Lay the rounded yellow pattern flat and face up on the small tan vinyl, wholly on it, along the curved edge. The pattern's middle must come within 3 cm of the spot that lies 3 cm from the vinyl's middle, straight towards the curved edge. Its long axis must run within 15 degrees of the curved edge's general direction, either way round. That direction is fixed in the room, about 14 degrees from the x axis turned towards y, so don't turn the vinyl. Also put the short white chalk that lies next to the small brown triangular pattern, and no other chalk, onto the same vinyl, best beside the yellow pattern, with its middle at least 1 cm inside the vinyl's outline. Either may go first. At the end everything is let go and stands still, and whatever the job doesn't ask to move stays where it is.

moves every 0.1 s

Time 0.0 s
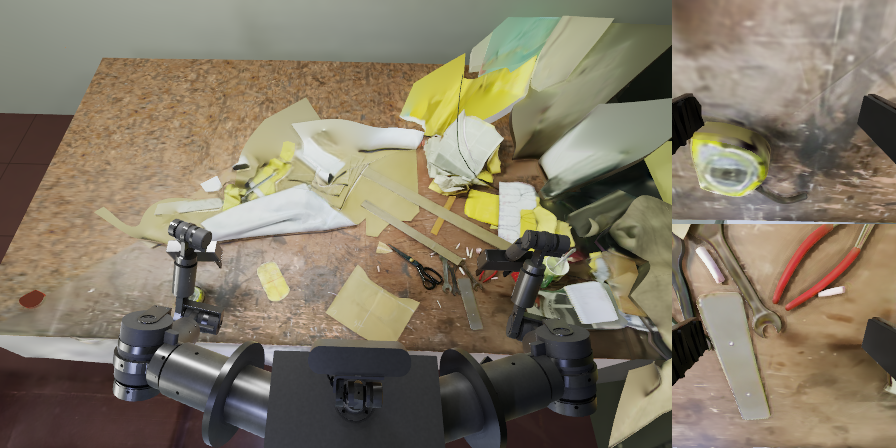C561 R648835380499600502600502496096e655818326 L381834389501600501600499498096e376818337

L502499502e500499501
L506496508502500500500e499497504
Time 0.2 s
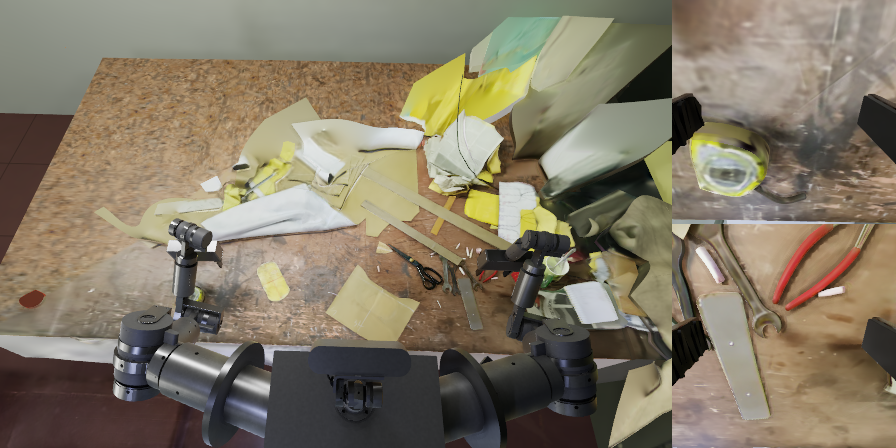C561 R648835380499600502600502496096e655818326 L382834390501600502600499498096e376818338

L512491516505500500500e498495508
L519487522507500500500e497492512
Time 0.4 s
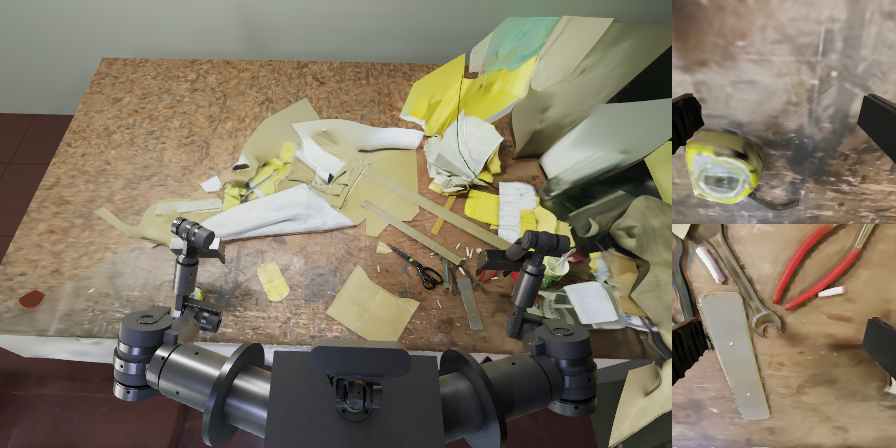C561 R648835380499600502600502496096e655818326 L384832393501600505600499499096e375817339

L526483527509500500500e496489515
L532480529510500500500e496487519
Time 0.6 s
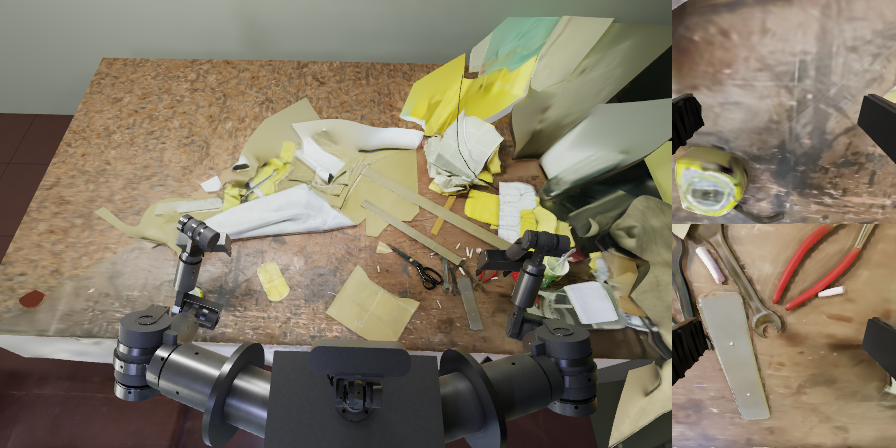C561 R648835380499600502600502496096e655818326 L390828399501599511600499499096e375815343

L537478529510500499500e496484521
L543478527509501498500e495482523
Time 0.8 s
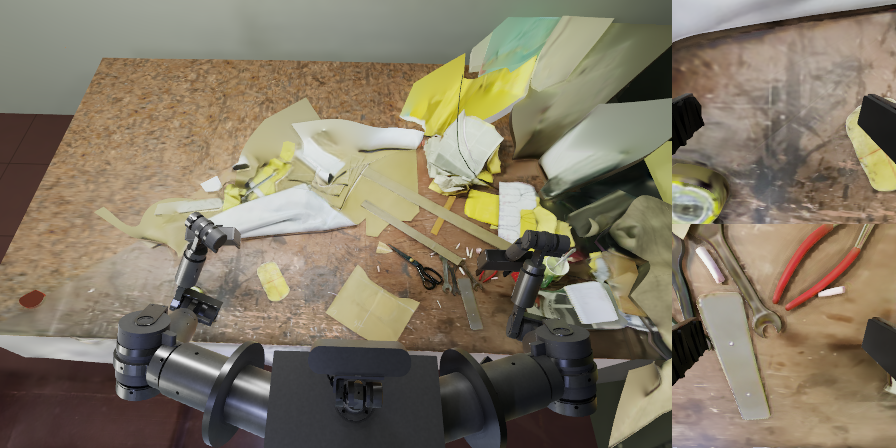C561 R648835380499600502600502496096e655818326 L401822406503598521600497498096e373811348

L548479524509501497500e494479524
L551482518508500497500e494478524
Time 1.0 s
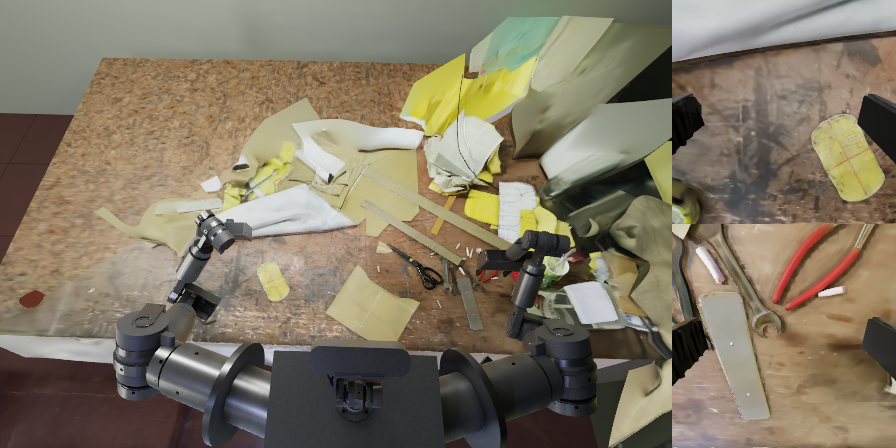C561 R648835380499600502600502496096e655818326 L413818411506596527600494498096e372806354

L552486511506499497500e494476524
L551491505504499496500e494474523
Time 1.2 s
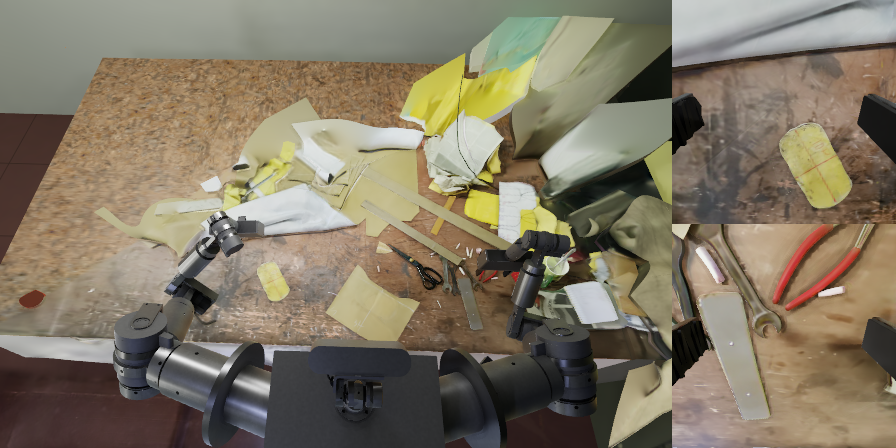C561 R648835380499600502600502496096e655818326 L425816412509595531600491499096e371801359

L548498498501499496500e493474522
L544505491499497497500e494473521
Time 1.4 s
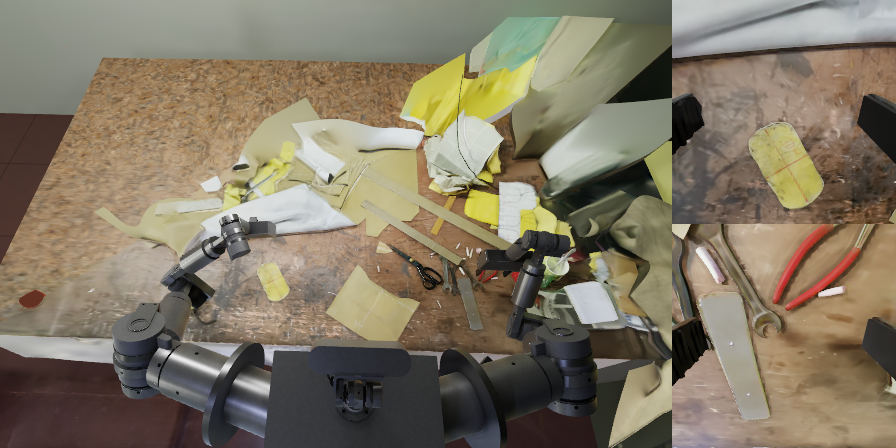C561 R648835380499600502600502496096e655818326 L436816410512594531599487500096e370795364

L538511486497496498500e494473519
L529517482495495498500e493473517
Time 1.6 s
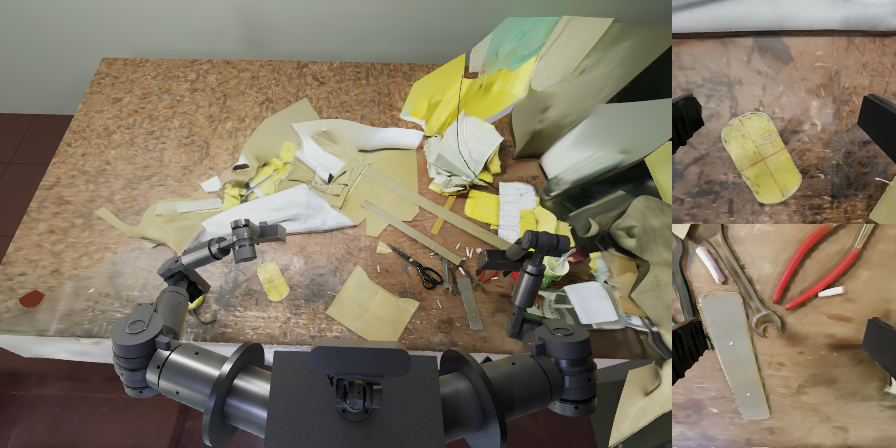C561 R648835380499600502600502496096e655818326 L444819406513595528599485504096e369789368

L521522478493492499500e492474515
L514526476491491500500e494475514
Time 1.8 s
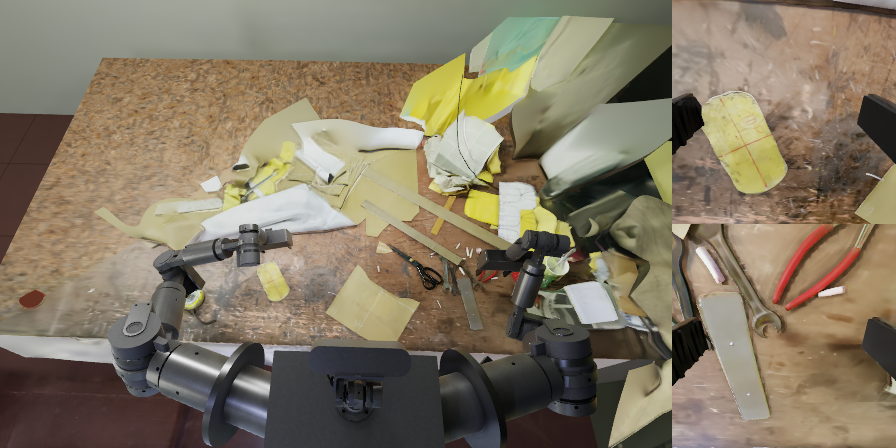C561 R648835380499600502600502496096e655818326 L448824401512597523598485512096e367783371

L507527476491490501500e494476512
L500528476491489502500e494478511
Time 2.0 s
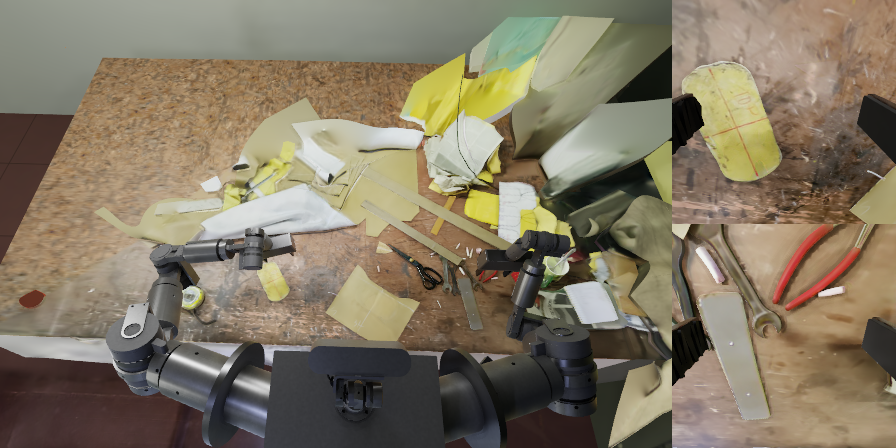C561 R648835380499600502600502496096e655818326 L450831395510598516597487521096e366778374

L495528476491488503500e494480509
L491524478492488503500e495482508
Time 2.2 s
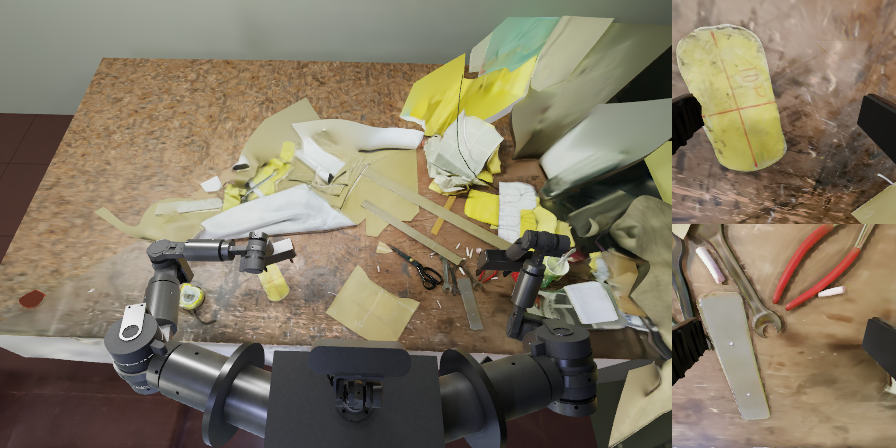C561 R648835380499600502600502496096e655818326 L448837389506599510595491531096e365774376

L489521481493489503500e495484506
L489518484493489503500e497487505
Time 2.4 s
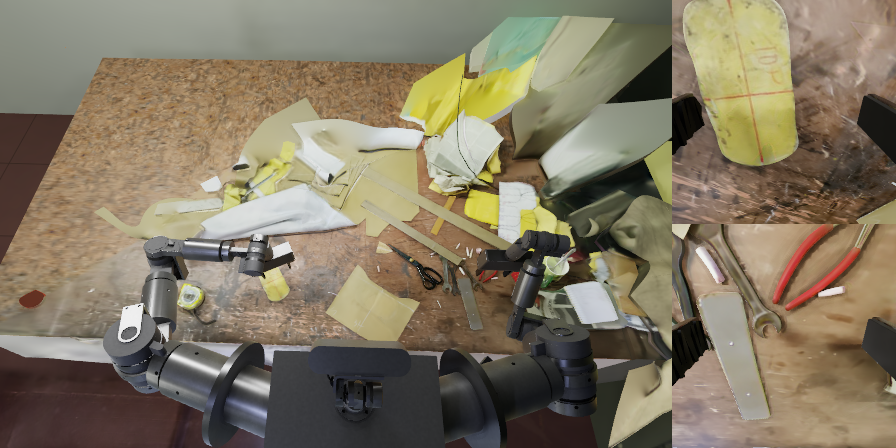C561 R648835380499600502600502496096e655818326 L446841385503600505592495540096e364771377

L490514487494491503500e498490504
L492510491497494503500e499493503
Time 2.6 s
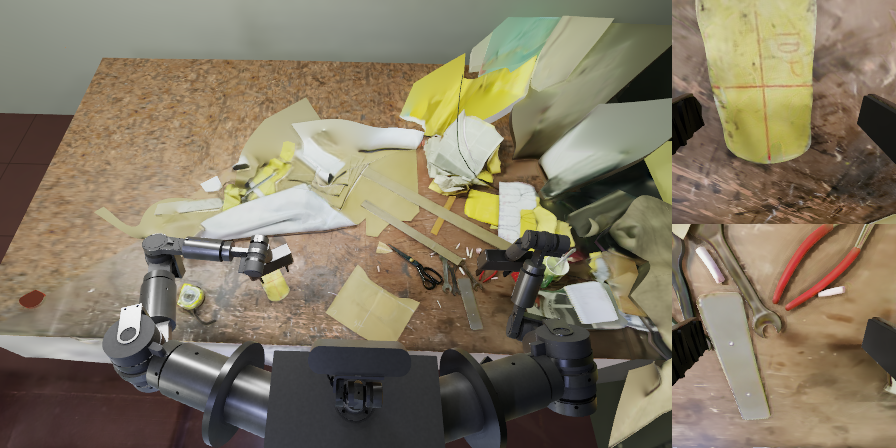C561 R648835380499600502600502496096e655818326 L444844382501600501589499545096e363769377

L495506496499496501500e499496501
L498502499e499499500
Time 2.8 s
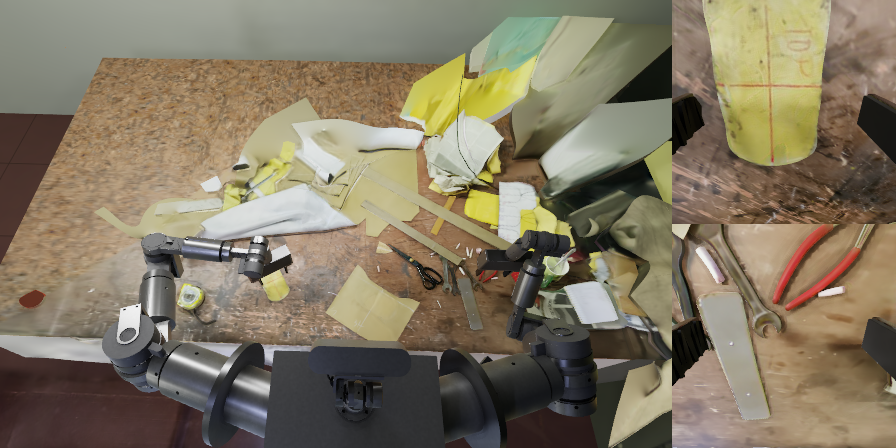C561 R648835380499600502600502496096e655818326 L443845382500600500588499547096e363768378

hold
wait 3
L499505500e501496502
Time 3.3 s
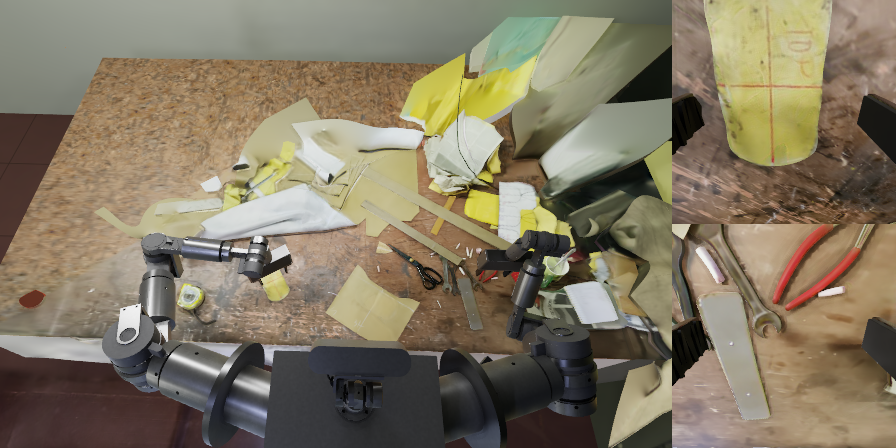C561 R648835380499600502600502496096e655818326 L443846382501600500588499548096e362768378

L497516499e499489504
L492524499e497485505
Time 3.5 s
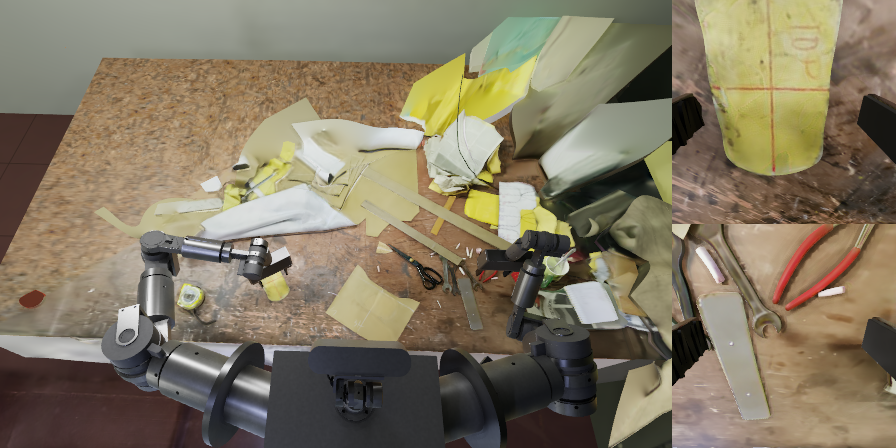C561 R648835380499600502600502496096e655818326 L442850381501600500588499548096e362765379

L491519500e497488504
L495507501e500495502
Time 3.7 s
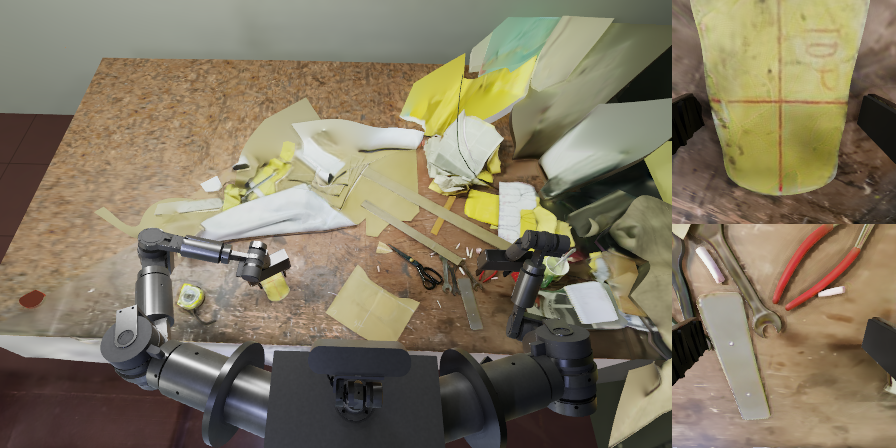C561 R648835380499600502600502496096e655818326 L441853381501600500588499548096e361763379

hold
hold
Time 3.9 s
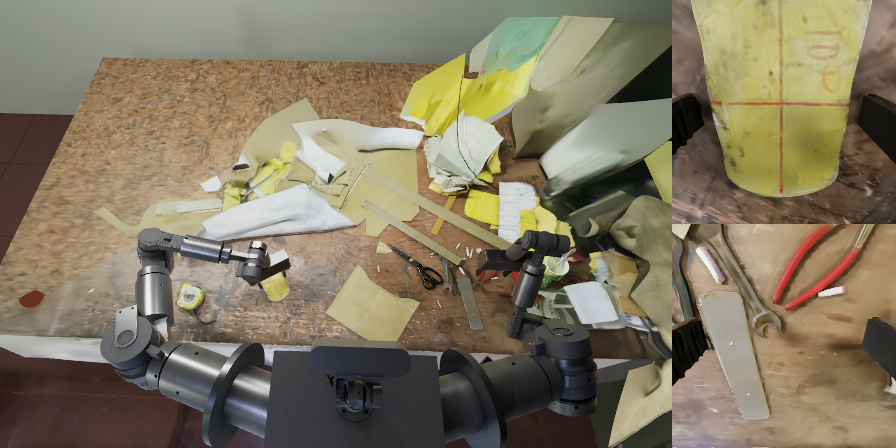C561 R648835380499600502600502496096e655818326 L440853381500600500588499548096e361763379

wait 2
L500502500e501501500
L500505500e501503499
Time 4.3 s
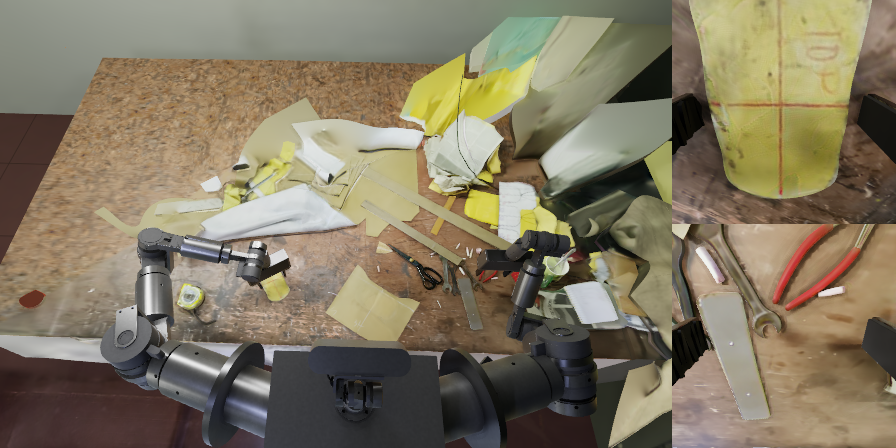C561 R648835380499600502600502496096e655818326 L441853382501600500588499548096e361763379

L500505500499499500500e501504499
L500503500e501502500
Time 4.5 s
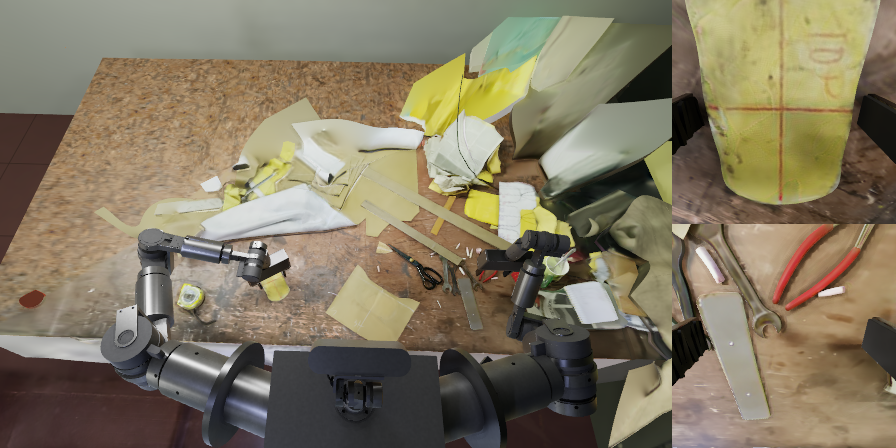C561 R648835380499600502600502496096e655818326 L440855382500600500587500548096e361764379

hold
hold
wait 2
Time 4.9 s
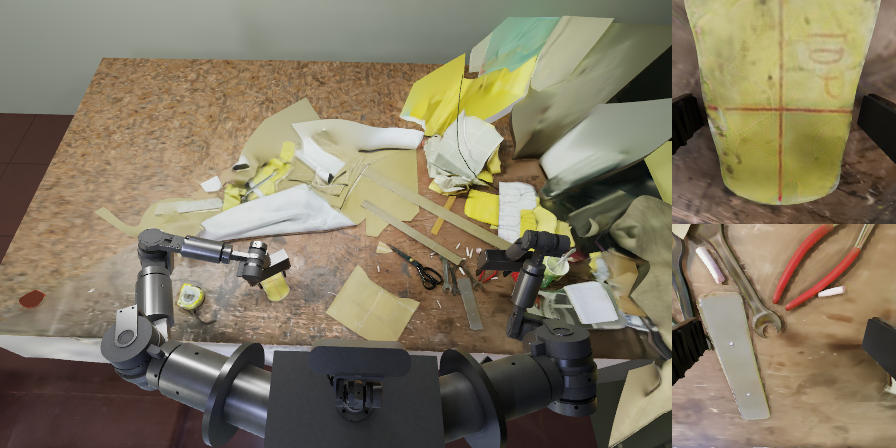C561 R648835380499600502600502496096e655818326 L440855382500600500587500549096e361764379

L500500500500500500480
L500500500500500500480
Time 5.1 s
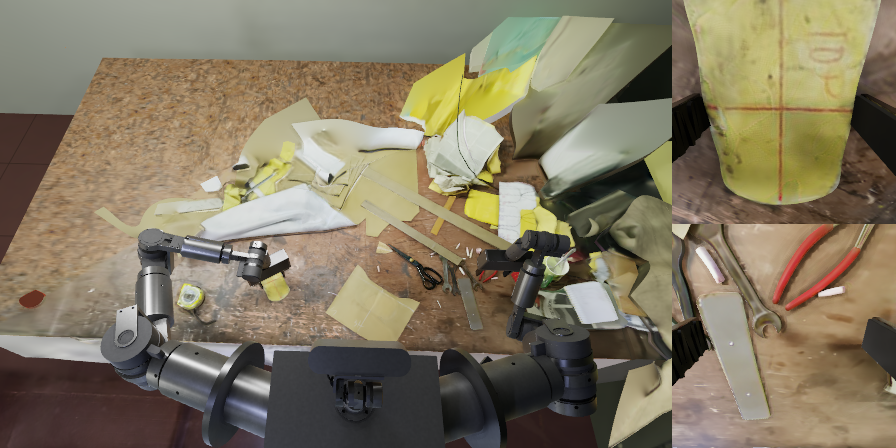C561 R648835380499600502600502496096e655818326 L440855382500600500587500549087e361764379

L500500500500500500490
L499500499500500501490
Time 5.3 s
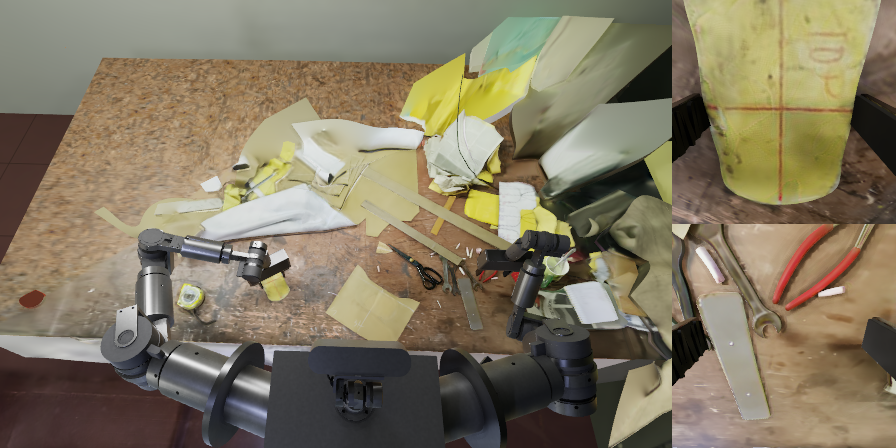C561 R648835380499600502600502496096e655818326 L440855382500600500587500549087e361764379

L500500500500500500490
L500494500
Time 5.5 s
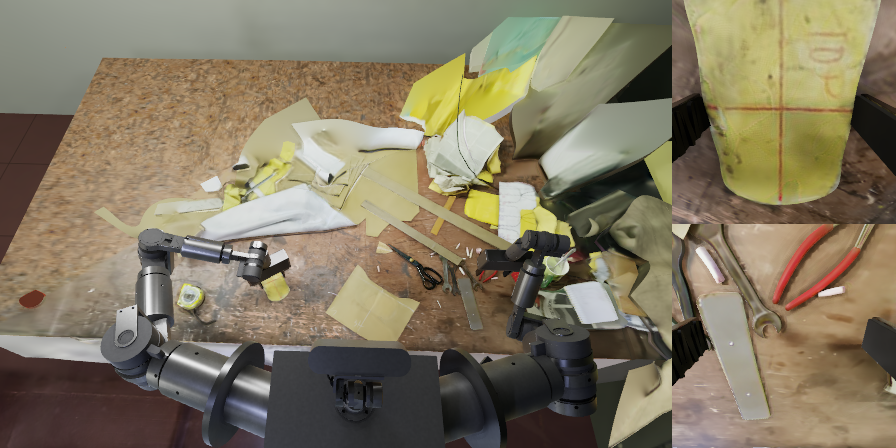C561 R648835380499600502600502496096e655818326 L440854382500600500587500548087e361763379

L499488500
L500486500
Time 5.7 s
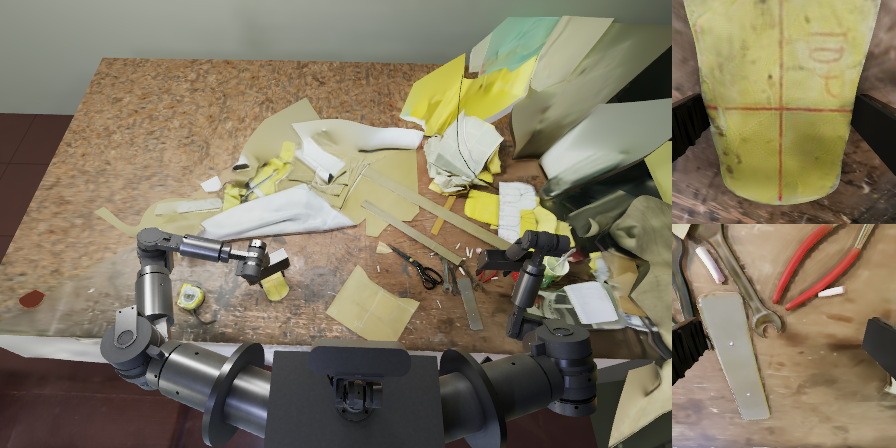C561 R648835380499600502600502496096e655818326 L440852381501600499588500548087e361762379

L500486500
L500486501e500505498
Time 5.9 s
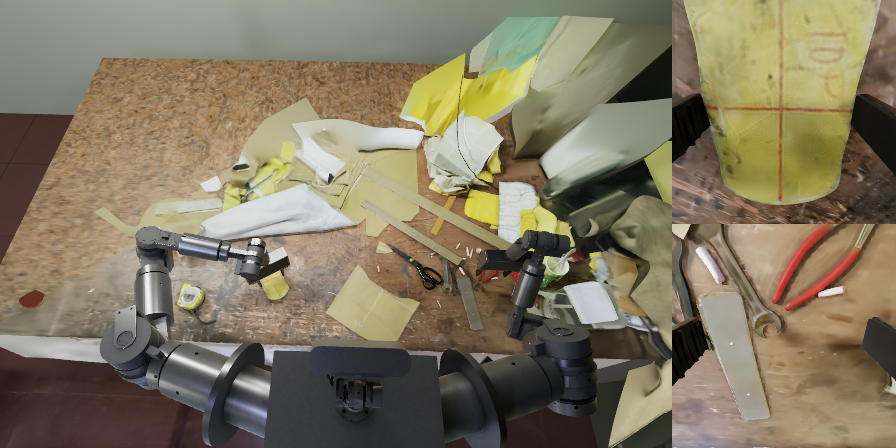C561 R648835380499600502600502496096e655818326 L440848382500600500588500548087e360761379

L500492501e500510496
L501499499
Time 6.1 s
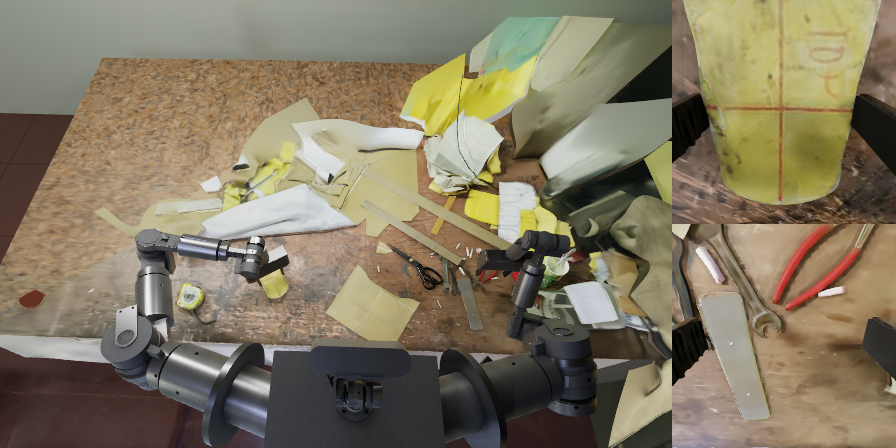C561 R648835380499600502600502496096e655818326 L440847382501600500587500549087e360763379

hold
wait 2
L504500502501500501490e505501501
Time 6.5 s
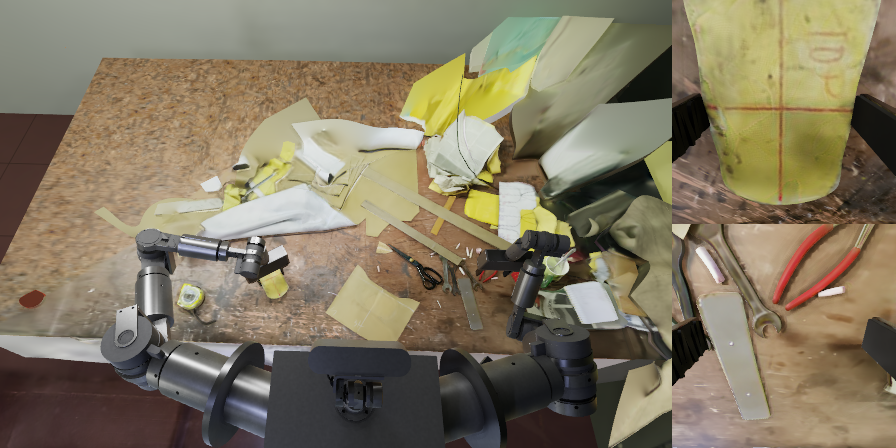C561 R648835380499600502600502496096e655818326 L441847382500600500587500549087e361763379

L515501508502499500490e515504504
L529501515504497499490e526508505
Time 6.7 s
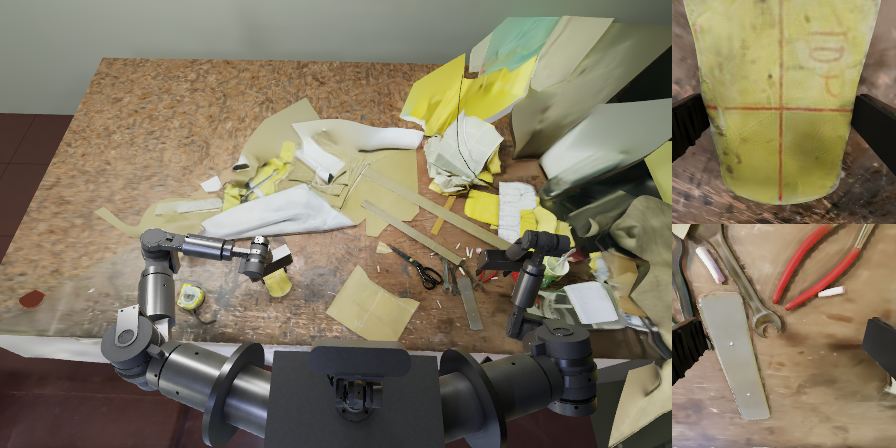C561 R648835380499600502600502496096e655818326 L443847383500600501587499549087e363764379

L543501520505496499490e540512506
L557501520506495498490e551515505
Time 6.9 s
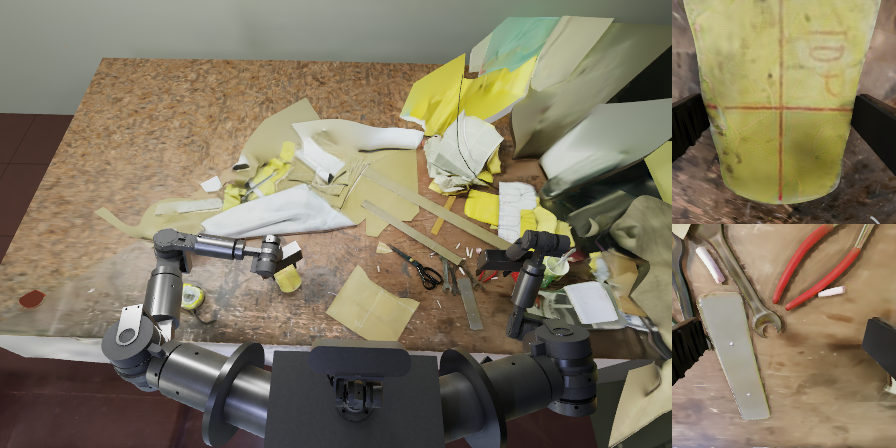C561 R648835380499600502600502496096e655818326 L456848389501600507585495553087e375768381

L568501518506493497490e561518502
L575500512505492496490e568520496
